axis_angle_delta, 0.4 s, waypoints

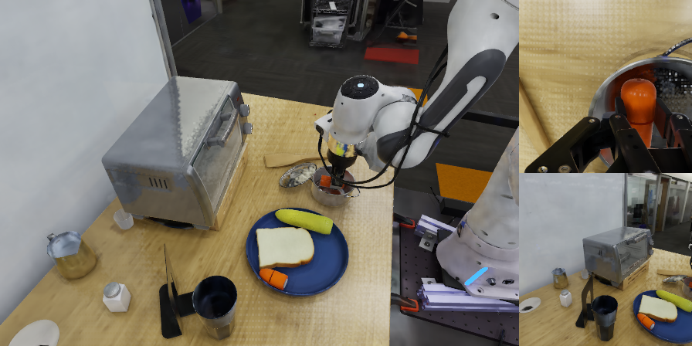R 348 -121 34, 1 -23 -97, -6 97 -23, 32. Camera 365 550 653, 22 -70 -68, -95 -30 0

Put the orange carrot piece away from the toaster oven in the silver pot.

position: 0.3 0.0 -0.3; rotation: 0.34 0.41 -0.84 0.5; gripper: 0.0
